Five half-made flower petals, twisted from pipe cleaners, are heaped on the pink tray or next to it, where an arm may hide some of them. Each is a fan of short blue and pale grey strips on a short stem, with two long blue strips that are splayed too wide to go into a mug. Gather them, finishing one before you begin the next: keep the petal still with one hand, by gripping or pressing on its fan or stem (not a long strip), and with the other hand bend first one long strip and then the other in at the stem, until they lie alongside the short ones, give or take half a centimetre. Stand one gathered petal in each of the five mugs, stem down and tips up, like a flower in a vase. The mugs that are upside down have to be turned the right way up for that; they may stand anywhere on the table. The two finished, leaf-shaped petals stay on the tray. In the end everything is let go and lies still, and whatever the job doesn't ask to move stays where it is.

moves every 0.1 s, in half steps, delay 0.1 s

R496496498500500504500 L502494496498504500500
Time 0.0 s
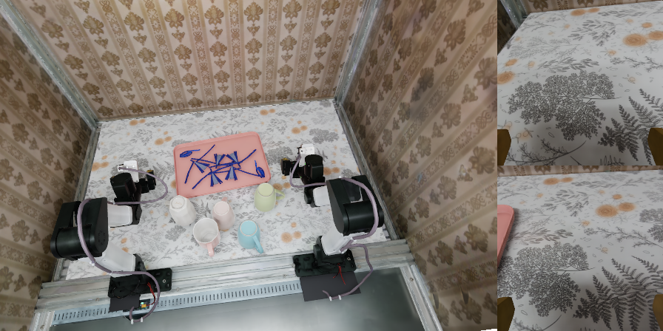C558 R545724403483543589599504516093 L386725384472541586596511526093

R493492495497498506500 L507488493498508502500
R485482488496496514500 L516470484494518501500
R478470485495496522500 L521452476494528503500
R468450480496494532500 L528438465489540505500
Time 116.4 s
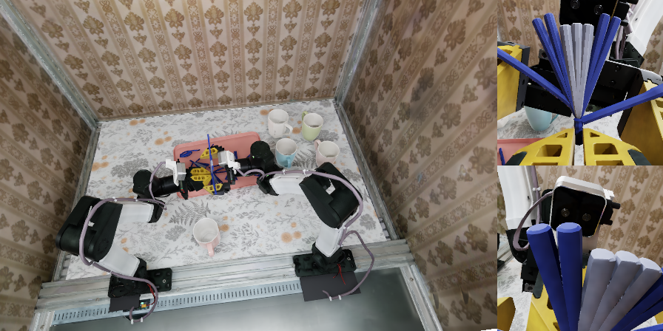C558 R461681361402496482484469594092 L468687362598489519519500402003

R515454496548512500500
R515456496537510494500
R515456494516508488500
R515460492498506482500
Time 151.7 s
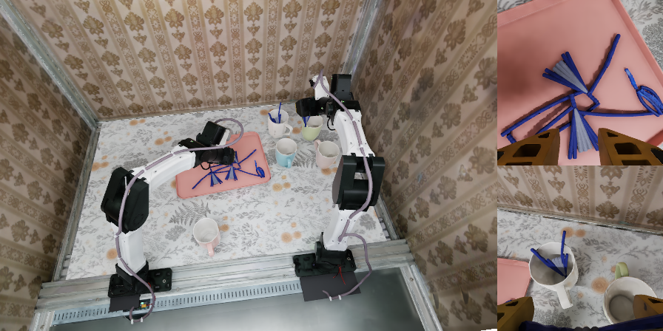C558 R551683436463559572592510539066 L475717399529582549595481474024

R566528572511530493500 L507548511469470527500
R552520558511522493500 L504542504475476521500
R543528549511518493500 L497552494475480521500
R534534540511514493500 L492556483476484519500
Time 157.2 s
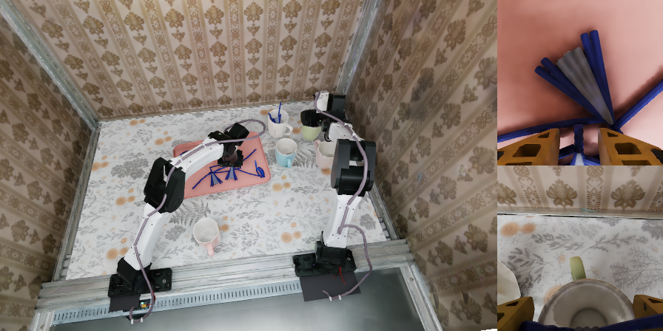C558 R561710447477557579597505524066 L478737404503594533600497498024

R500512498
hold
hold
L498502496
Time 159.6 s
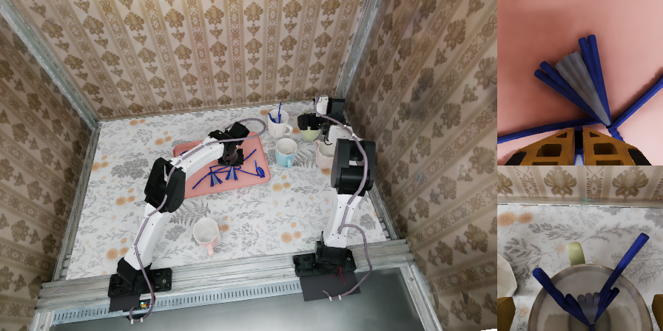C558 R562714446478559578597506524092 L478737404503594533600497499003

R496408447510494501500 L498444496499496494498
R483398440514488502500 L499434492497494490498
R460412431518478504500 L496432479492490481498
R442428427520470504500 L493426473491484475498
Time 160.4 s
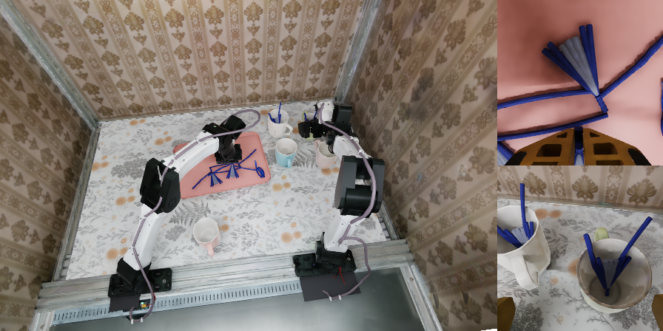C558 R558704430469553579594505534092 L479728400511596526599486508003

R421430451536462506500 L486440468489480471498
R413426452539458507500 L488440464488480468498
R419432452536462506500 L490442467489482471498
R415434448536460504500 L492436469490480467498
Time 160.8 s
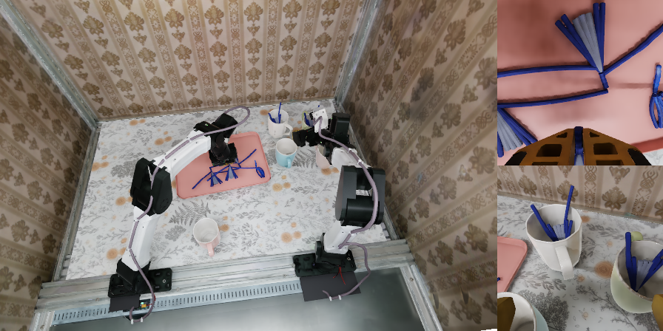C558 R550702422456544578588503547092 L477724395519596520595477519003

R414434444540458505500 L492436467490478465498
R423440449536462504500 L493440471492480469498
R420442444536460506500 L497436475494480465498
R416442442538458506500 L499434476494478463498
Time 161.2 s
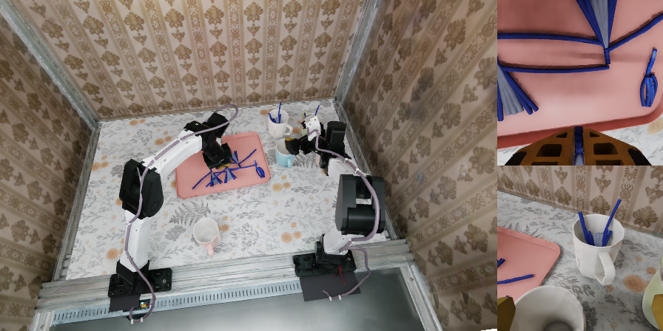C558 R540700414444535575580499560092 L475720389529595514589468532003

R424444443536462506500 L497440477496482465498
R420444440538460506500 L499434478496480463498
R421442436539458507500 L500432480496478461498
R428446441536462506500 L500438480498482466498
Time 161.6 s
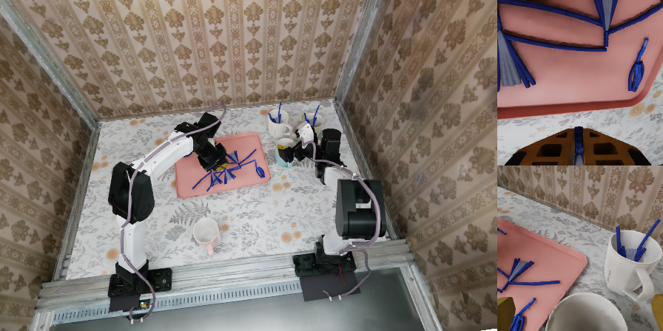C558 R531699407432525569570494571092 L474716384539592511581461544003

R425446437536462506500 L500436480496480463498
R423444433539460507500 L501434478496480461498
R431448438536464506500 L500440480496482465498
R429450433536462506500 L498436480496482463498
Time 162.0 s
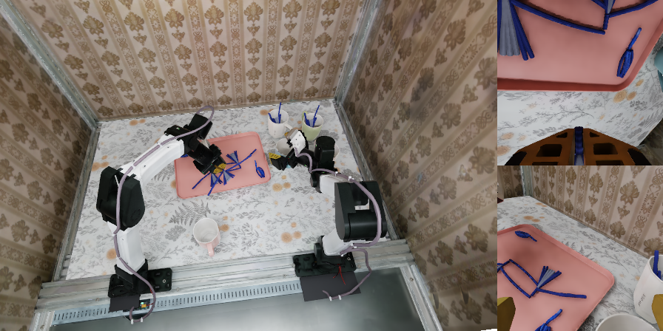C558 R521698399421516560558487580092 L473711380549587509570455556003

R427450431538460506500 L501432478496480461498
R433458436534464506500 L499440478498482466498
R433462432534464506500 L499436478498482464498
R431468432532462506500 L501434478497480459498
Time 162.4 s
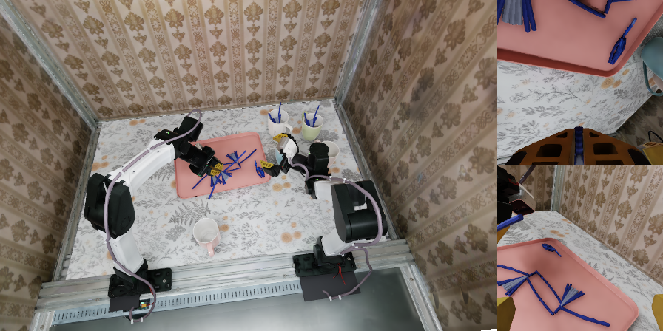C558 R512694391413507548546476586092 L472707376558581510557451566003

R439476438526466505500 L500440480498482464498
R435480436526464505500 L499436478496482463498
R433480432528464505500 L501432478496480461498
R441482437526466505500 L498438480498482464498
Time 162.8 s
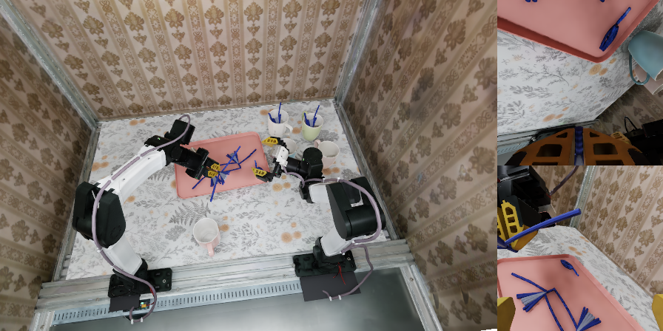C558 R503692383406499535533466588092 L471702372567574511543449575003

R439482433526466505500 L497436477498482462498
R437480432528466505500 L497434475499480460498
R443482437524468505500 L499440478498484464498
R442484443522470503500 L499436478498484464498
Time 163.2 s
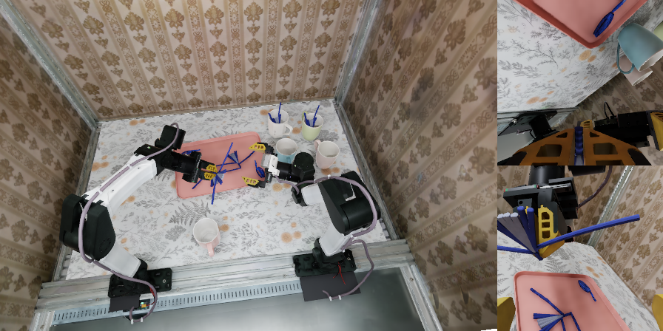C558 R493690374402494519519456588092 L470698367574565515527450582003

R445482451520476504500 L500436482500484466498
R441480457518476504500 L496442479500484468498
R457480473514482504500 L498448486503490472498
R462476483512488503500 L499452490505492474498
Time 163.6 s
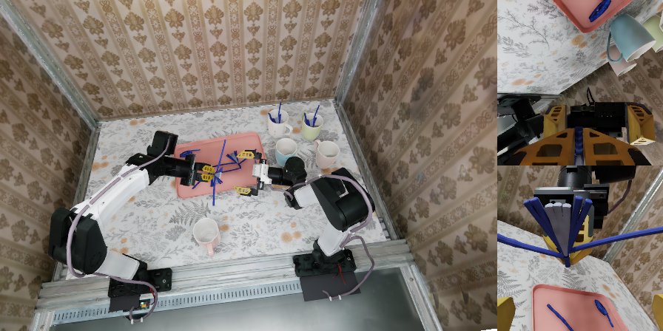C558 R485691367400492506509450586092 L470693364580558519514453587003

R465478488510490503500 L499456492507494477498
R461480487508490503500 L497460488507494479498
R465482492506494503500 L497458488509494479498
R468482494506496503500 L497456490510496481498
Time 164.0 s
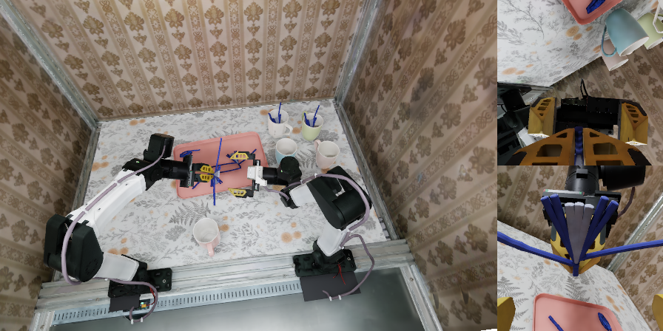C558 R481689364400491501505447585092 L469691363582553521506455589003

R474484499 L497460494510498483498
R475484503 L497462494510498485498
R473486505 L495466491510498485498
R471486505 L495466487510498485498
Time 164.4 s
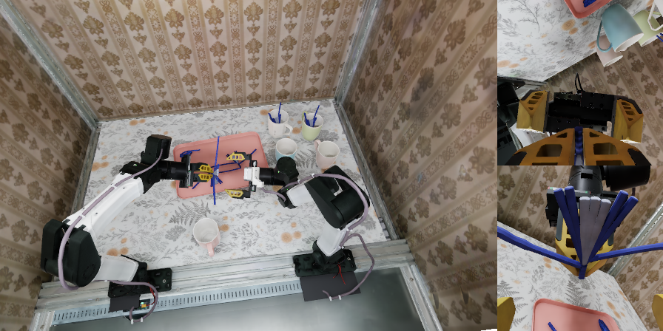C558 R478689363400491499504445583092 L469690362584550523501457590003

R473488505 L497466490512498485498
R481490506 L497468494512500487498
R485492506 L498470496513502489498
R485494506 L498470496513502489498
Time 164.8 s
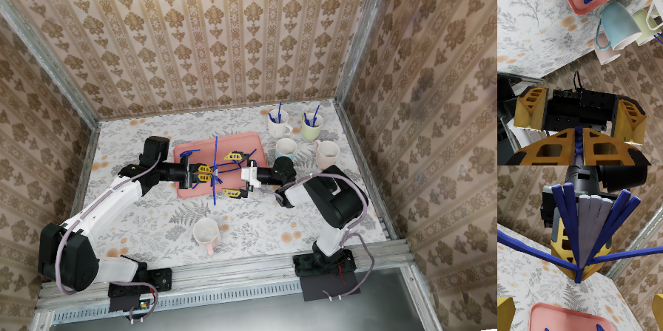C558 R477688363401490499505444582092 L469689361584549524499458591003

R485494506 L498472496513502489498
R485494506 L498474496513502491498
R489496505 L500482498509502495498
R494502503 L500492500
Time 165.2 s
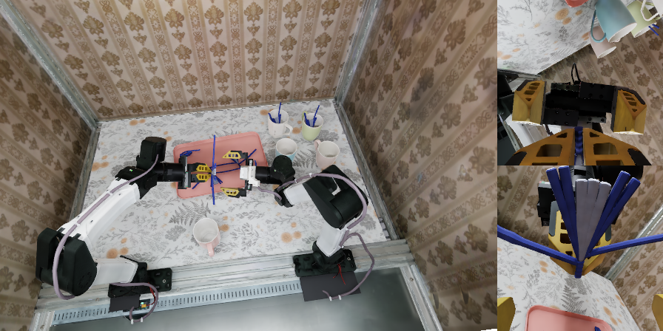C558 R475687364401490499505443582092 L469686361586544525497454589003

R498504502
hold
hold
hold
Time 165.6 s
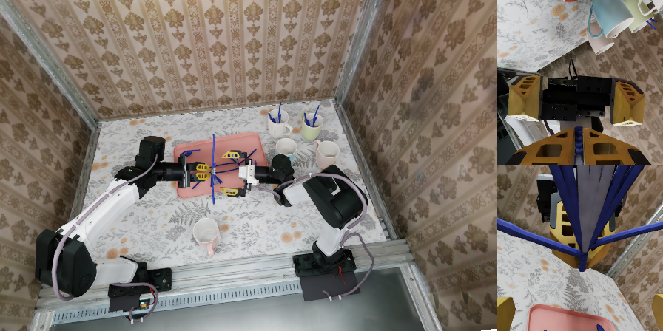C558 R475687364400491499505445583092 L469685361587543526497453588003

R500496498
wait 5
R492494499500498500500
R484492500502496500500
R466488500
R452492500500496500500
R443496501
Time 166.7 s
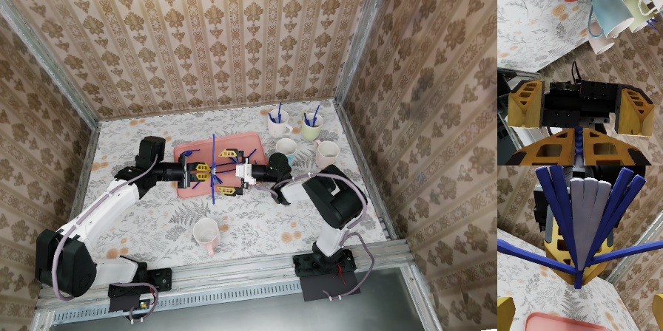C558 R471684363401489496503444582092 L469685361587543526497453588003

R443500503
R460496501
R474494501500504496500
R490492499504506496500
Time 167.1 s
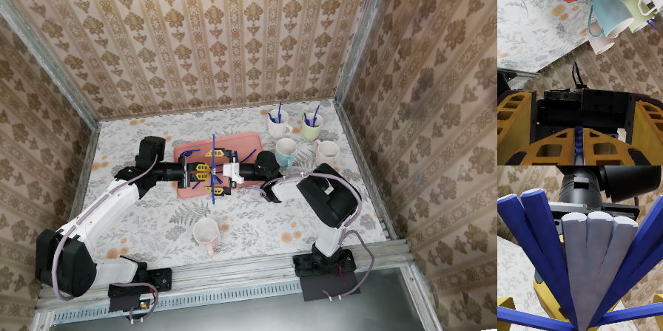C558 R463682362401489494501444583092 L469685361587543526497453588003

R502484496512508499500
R509474491524510503500
R516462488534512506500
R518464486543516507500
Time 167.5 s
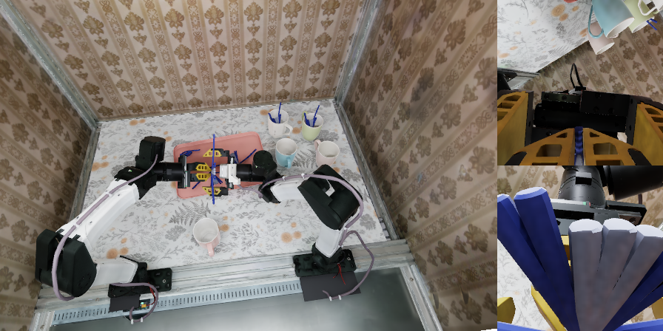C558 R462681362400491497503441580092 L469685361587543526497453588003

R520476486548518506500
R522484486548522502500
R524484487550524500500
R526478485540522499500
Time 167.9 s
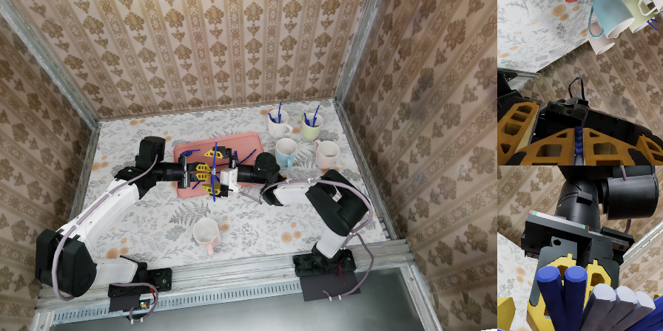C558 R463677360401488502510425566092 L469685361587543526497453588003

R526478485530518498500
R524482485507512495500
R524488483489504493500
R522490482471500489500
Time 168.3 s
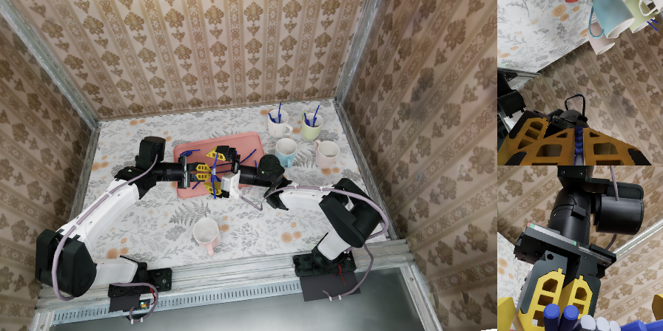C558 R466672358401488507514417555092 L469685361587543525497453588003

R522492480459494487500
R520492480450494484500
R516486482446494482500
R516476480446496478500
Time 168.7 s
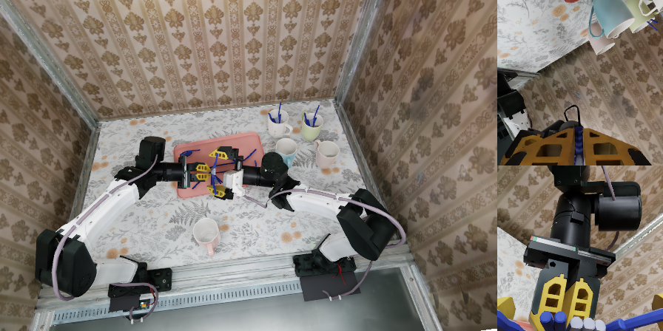C558 R468670355400495508509427568092 L469685361587543525497453588003

R517476478446498476500
R515484478451498474493
R512498479453500474493
R512508483460500477484
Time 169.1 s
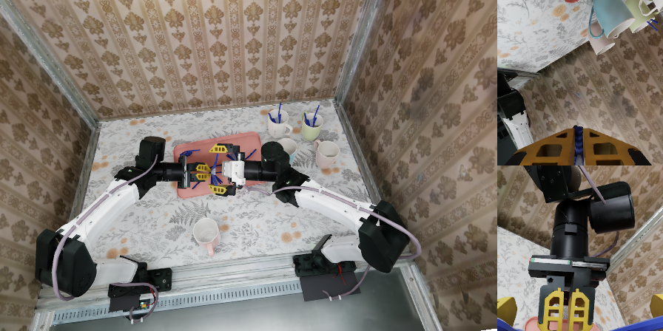C558 R470664353400507507502442582088 L469685361587543525497453588003

R512508485468500482488
R512502487479500490494
R509494489488500497500
R509486491
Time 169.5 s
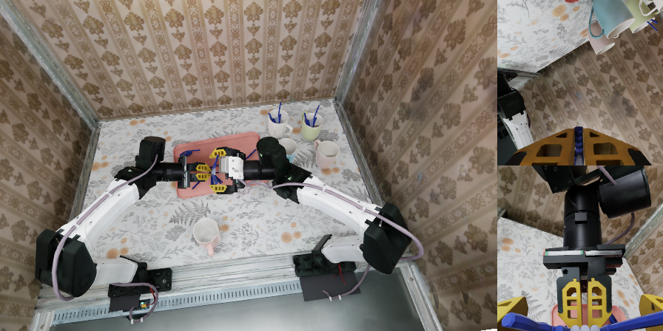C558 R470667352402518506497455589075 L469685361587543525497453588003

R507480491
R507476491501500506500
R505476493501500506500
R502484496
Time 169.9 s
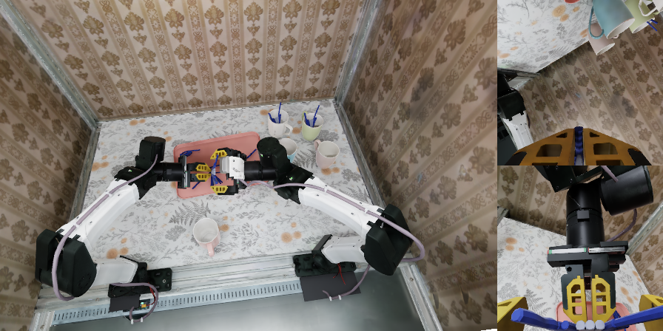C558 R471666351402518506497457590075 L469685361586543526497453588003

R500492500
hold
hold
R498498500502498502495 L500500500500500500506
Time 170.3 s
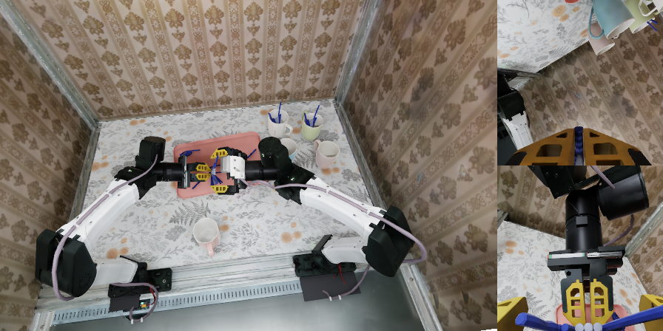C558 R471665351402517506498457590075 L469685361586543526497453588003

R498498500502500502495
R500498502502500502493
R500498502502500500493
R500498502502500500493
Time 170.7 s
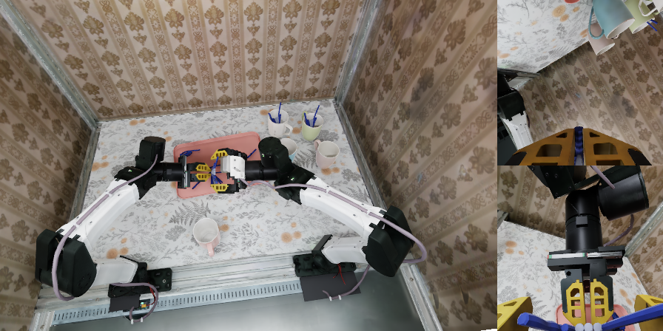C558 R471665351402517506498457590067 L469685361586543526497453588003

R500498502502500500493
R500498502502500500493
R500498502502500500493
R500498502502500500495
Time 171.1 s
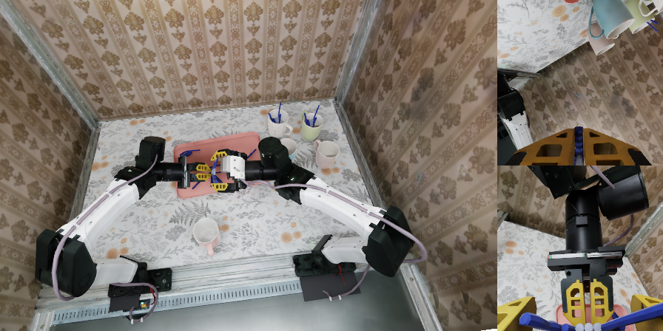C558 R471665351402517506498457590063 L469685361586543526497453588003

R500498502502500500495
R500498502502500500506
hold
L500500500500500500514
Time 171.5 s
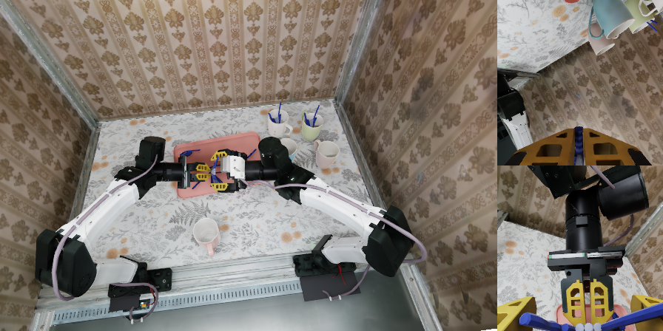C558 R471665351402517506498457590063 L469685361586543526497453588003

L500500500500500500514
L500500500500500500509
hold
R500506500
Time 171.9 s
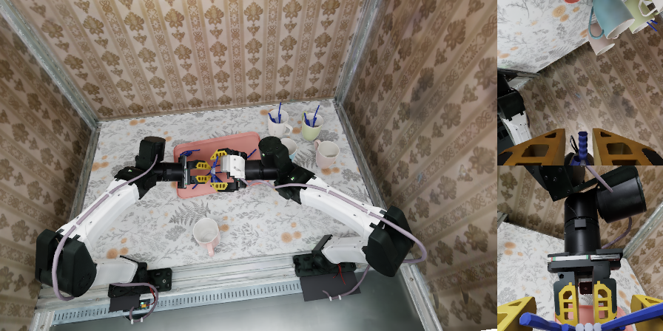C558 R471664351402517506498456590063 L469685361586543526497453588016

R500506500
R500506500
R500504500
R506504503 L496498500
R512504503 L492494497
R529506511496506500500 L484494498502502502500
R548508520494510499500 L478494497504504504500
R571514530488520499500 L478496499503508510500
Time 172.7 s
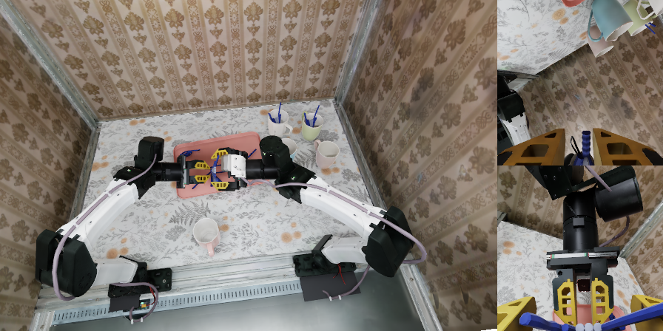C558 R473664353402516508500456590063 L467686361586544526497453588016

R583524530482524498500 L482494502507512513500
R564534518478518495500 L491486505507512511500
R562544519470520495500 L493496509509514513500
R566550524466522494500 L494506513510516519500
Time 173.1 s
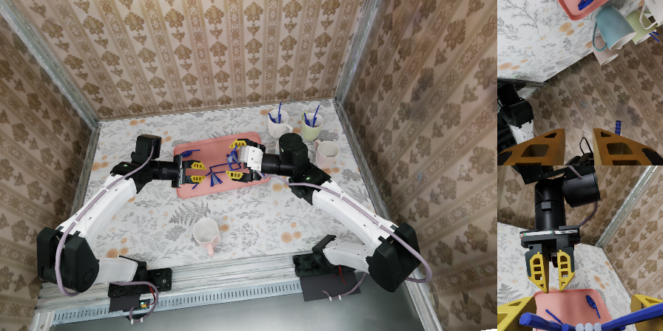C558 R484661360403513522514455588063 L464687362583550524503453588016

R566552524466524496500 L494508517510514519500
R570548524464526496500 L493514523511514523500
R572548524464528498500 L493518525511516527500
R568548524464526498500 L495516528511514525500
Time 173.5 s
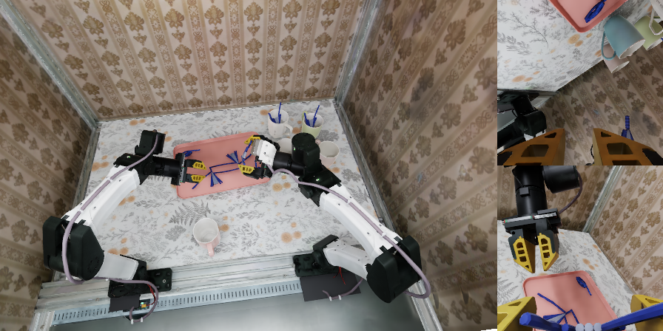C558 R494663366407515535527461588063 L463691364579557520514451586016

R568552524464528498500 L497520528511516529500
R569556528462528500500 L497524524512518532500
R565554526464526500500 L499520522511516527500
R569554526462528500500 L500522520511518529500
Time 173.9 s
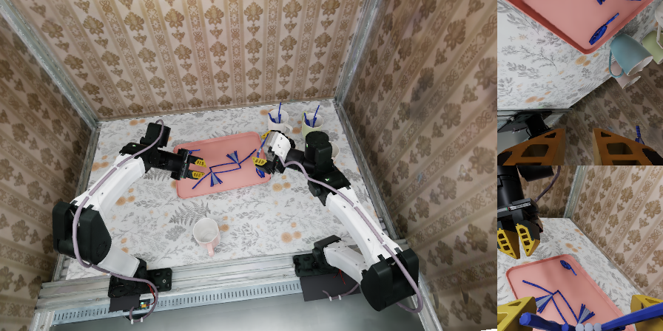C558 R506665373414518548542469585063 L461696369572567518525450583016

R570554524462530502500 L502524520510520531500
R564548520466526502500 L503520523511518529500
R566542522467528504500 L501524522511518529500
R569540526467530504500 L499528522508518531500
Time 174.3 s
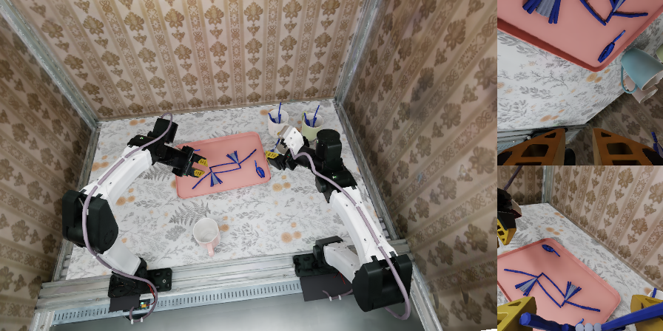C558 R517669380423523559555477580063 L460700373563576516538451579016

R563536526469528504500 L501522522509516529500
R565534530469532504500 L501524524508518531500
R570532534467534504500 L499526524510518531500
R567530534471532505500 L499524522509518529500
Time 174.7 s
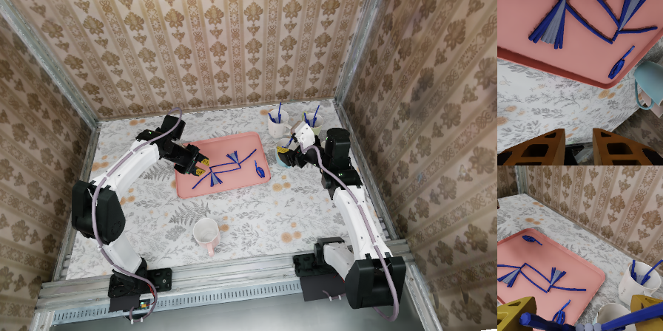C558 R527672385433528568567484573063 L460705377553583515550454573016

R570530534469534506500 L499528524508518531500
R572534535469536506500 L499528526508518533500
R569530532471534507500 L501524524508516531500
R570530534471534507500 L499526524508516533500
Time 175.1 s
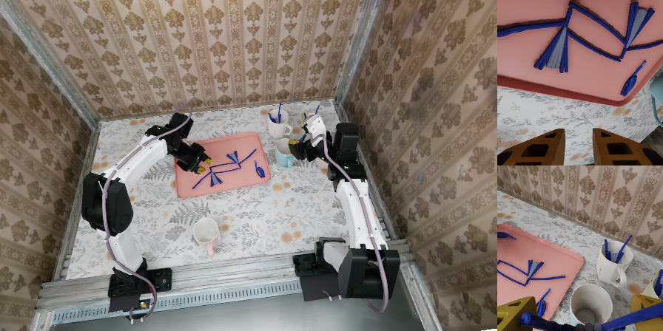C558 R538674392445534576578490561063 L459710381543589515562459567016

R574532535471536507500 L497528526508518533500
R569530532473534507500 L497524526508516531500
R571532532473536507500 L495526526508516533500
R575532533471538507500 L495528526508518535500
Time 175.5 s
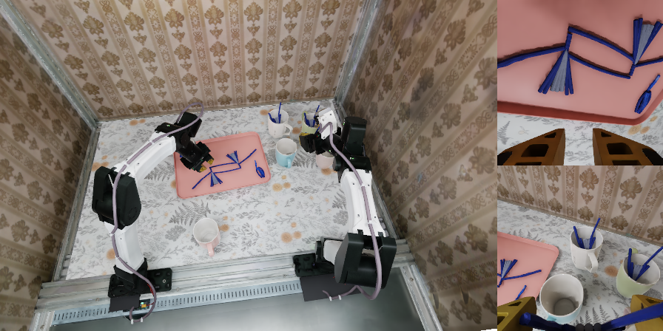C558 R549676398457540581587495549063 L459715385531594516571466561016

R571528530473536507500 L497524524508516533500
R575532531473538509500 L497528526508518533500
R577536529473540509500 L495530526508518537500
R568536524475534509500 L495526526508516533500
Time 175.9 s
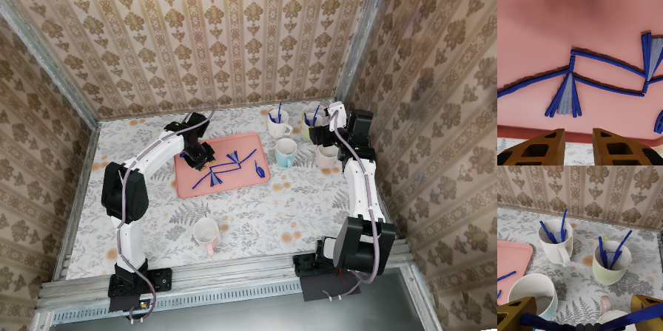C558 R560677405471546584594499534063 L458719389519597518580474554016

R562550521475532507500 L495532526508516533500
R556560519477530507500 L493536527508516535500
R543576513479524508500 L495540530508516533500
R533576508485520506500 L499538526509514529500
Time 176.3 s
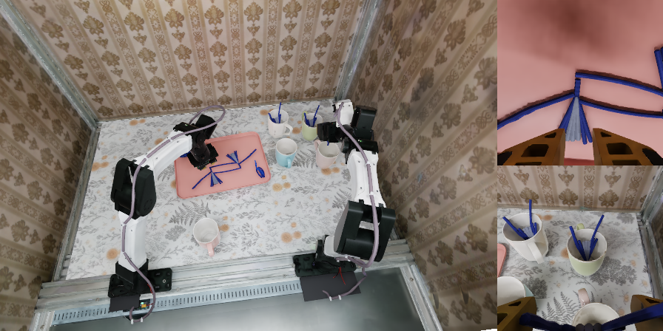C558 R568683410481553583598502521063 L457725393506598520586485548016

R522570503491514505500 L499532522507512523500
R516570498493510505500 L504522521508508517500
R512564499493508505500 L506518521509506511500
R510554499495508505500 L508516519509504509500
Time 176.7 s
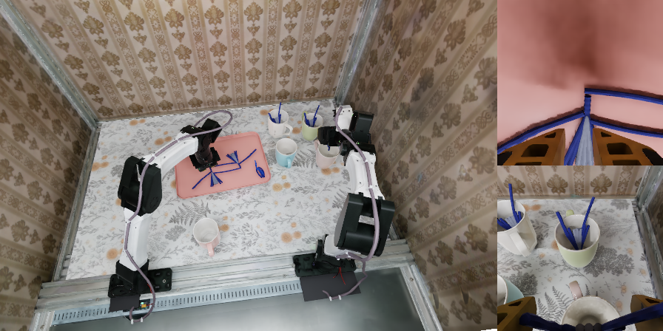C558 R571691411485556582599503517063 L456731394498598520590493544016

R510546499495508505500 L508516517507504507500
R508544497495506505500 L509520511505504509500
R506542497493506505500 L507522507503504508500
R507544495493506507500 L507524505503504508500
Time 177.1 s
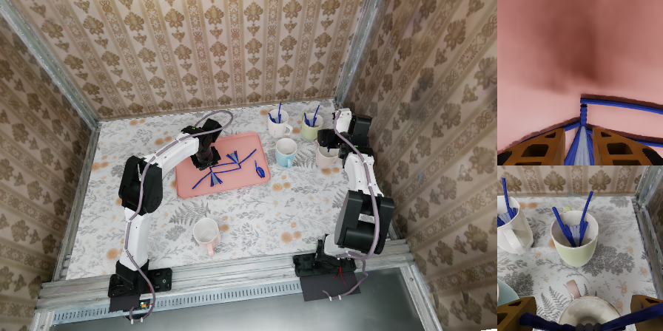C558 R571694411485555582599502516063 L456731396497597522590493543016

R507546493493506507500 L508526503501504506500
R507548493491506507500 L506528501501504506500
R507544493491506507500 L504528498499502506500
R507536493493506505500 L504526498499502508500
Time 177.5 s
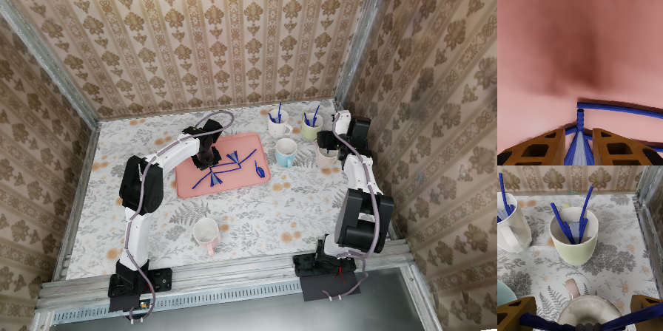C558 R571696411485555582599502516063 L456732396497597524590492543016

R505532491493506505500 L506522499499502506500
R505532491491506507500 L506520499499502506500
R505530491491506507500 L504518498499502506500
R505530491491506507500 L504518498499502506500
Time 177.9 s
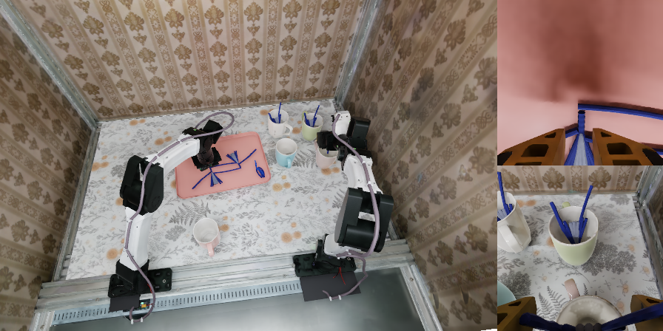C558 R571697412485555583599502516063 L456733396497597523590493543016

R505528491491506505500 L504514498499502506500
R505522495494504503500 L502508500
R502510496
R502504498 L500496504
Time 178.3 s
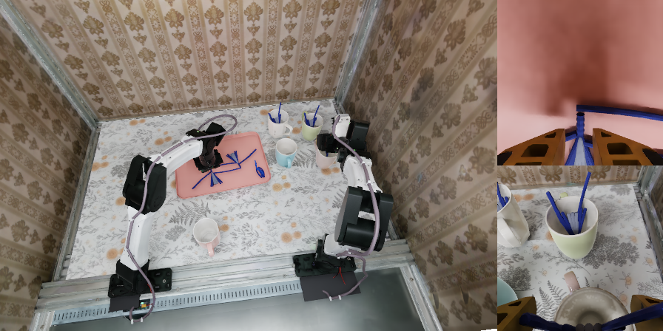C558 R572700411486557581599505514063 L457736396495597522591495542016

L500496504
L500496502
L502496502
L502496502
L502496502
L502496502
L502496502
L502496502
L502496502
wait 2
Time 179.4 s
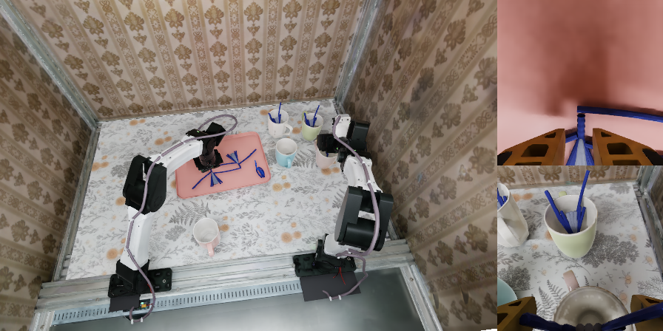C558 R572701410486557581599506513063 L457735396494597523591496542016

hold
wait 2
R500510500 L500504500
R500518500 L500506500
R502530502 L500512500
